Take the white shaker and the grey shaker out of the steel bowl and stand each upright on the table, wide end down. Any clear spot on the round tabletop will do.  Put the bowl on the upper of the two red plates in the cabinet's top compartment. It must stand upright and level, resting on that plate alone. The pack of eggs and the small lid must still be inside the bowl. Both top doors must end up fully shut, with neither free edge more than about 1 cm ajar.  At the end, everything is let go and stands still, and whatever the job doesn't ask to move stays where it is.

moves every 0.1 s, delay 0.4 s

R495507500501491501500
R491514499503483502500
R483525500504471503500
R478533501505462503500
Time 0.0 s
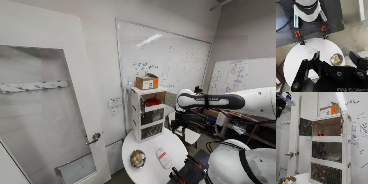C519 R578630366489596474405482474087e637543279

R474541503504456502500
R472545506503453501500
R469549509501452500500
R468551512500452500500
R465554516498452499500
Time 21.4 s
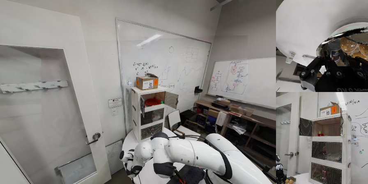C519 R507768398555579527442514580035e537626334

R524460478461493521490
R528468475457494524490
R530473474457494527490
R531482472459495528490
R532491471461496529490
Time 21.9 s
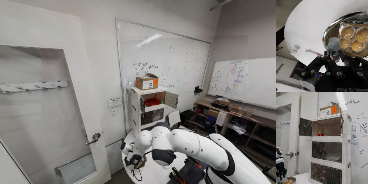C519 R509751395547588509436527572035e540604341

R536504469463496530490
R538515468464497531490
R543527465465498532490
R544538465465498533490
R543548466469499533490
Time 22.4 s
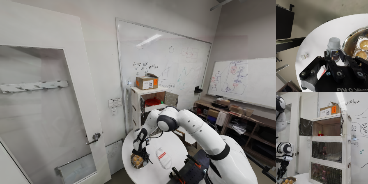C519 R521744386524590465424540550035e556588365

R541556468472500533490
R533557475478500531490
R526555481482500529490
R518550489488500525490
R513545495492499521490
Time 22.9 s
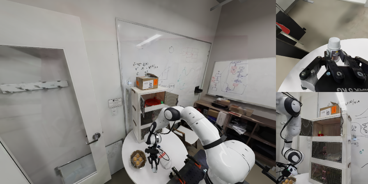C519 R541750371500569428408529528035e580597387

R506542501496499513490
R500541505498500507490
R497537507500501504490
R497534506
R500531506e491530492
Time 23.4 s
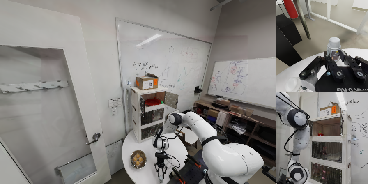C519 R553763362483549414403505522035e597618395

R502529505e490528492
R503525505
R503522505
R503519505
R503518505
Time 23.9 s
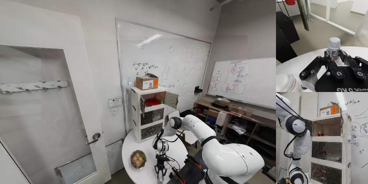C519 R552770363481547414402500522035e598627394

R504517505
R504517504
R504515504
R502511503
R500506503
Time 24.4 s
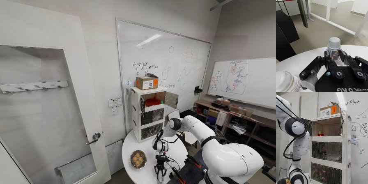C519 R552772363481547414402499521035e597630393

R500504503
R500504503
R500504503
R500504503
R500503501
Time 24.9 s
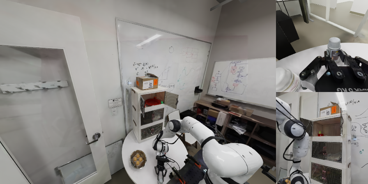C519 R553775363480546413402500522035e596632392

R500501500
R500501500502500499514
R500500500502500499505
R500500500502500499509
hold
R500497498501500500506
R500496498e494494500
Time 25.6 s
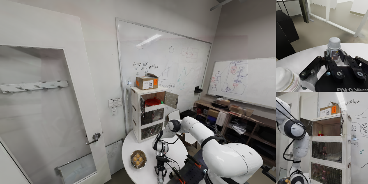C519 R553775363480546413402500522037e596633392

R500496498500500500519e494493500
R501495498500500500517
R503485504500499499514
R504475510500500500505
R507460519
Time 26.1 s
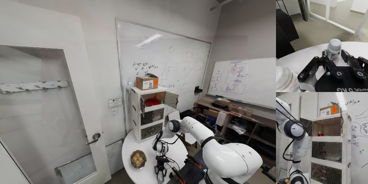C519 R553776364480547414403499523049e595632392

R508447525
R507444526500500501500
R506444524502500503500
R497453529511499509500
R488461533519498516500
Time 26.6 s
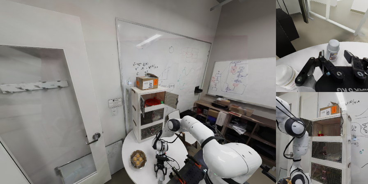C519 R553771368481549415402499522062e594626393

R478470543527497521500
R472474550530496524500e519454501
R468479556532496525478
R466484560533496526478
R464490561534496526481
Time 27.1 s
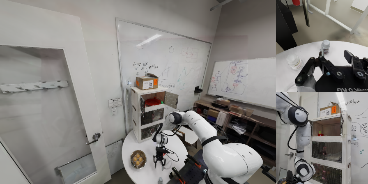C519 R551760380478558422402487518062e596613395

R463495560534496527490
R464500553532496525500
R464505548530496525500
R469509536524498521500
R473510528520499518500
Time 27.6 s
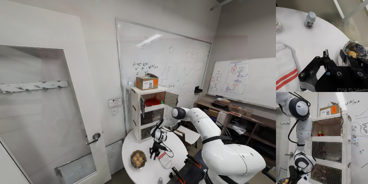C519 R537756403460577449412453499041e602604395

R481508521513500513500
R487505517508501509500
R491501515504502506500
R494499515502502504500
R495497514502502503500
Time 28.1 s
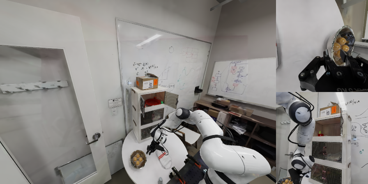C519 R526757415444578472426437475041e611611397

R495497513502501503500
R497498510
R499500506
R500502502
hold
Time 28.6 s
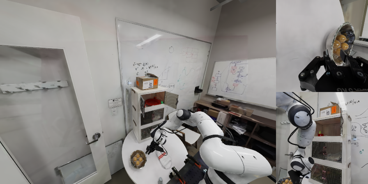C519 R524758417440576476429435473041e614615397

R499501498
R499499498
hold
hold
hold
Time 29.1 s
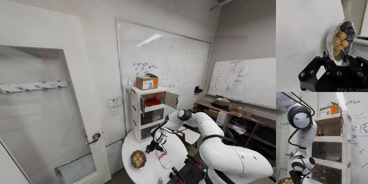C519 R524759419438575477430434473041e616617397

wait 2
R498507496
R494515493
R490521491
R486526491
R485528493
R484527495
R489521499501501499495
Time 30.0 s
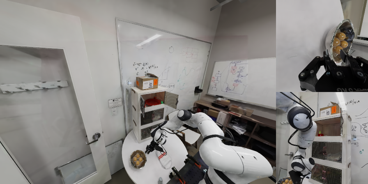C519 R523759418438575476431433473041e615618397

R493515501501501499495
R497510503501501499479e488506499
R499507503501501499483e490502499
R499506503500501499467
R499506501500500499476
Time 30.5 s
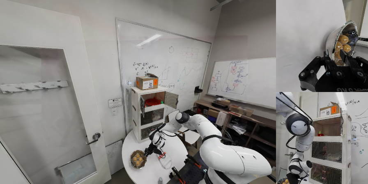C519 R518765414438574476431433473037e612624396

R499505500500500499484
R499504499500500499490
R501504498499500499490
R502504498499500499490
R502504497
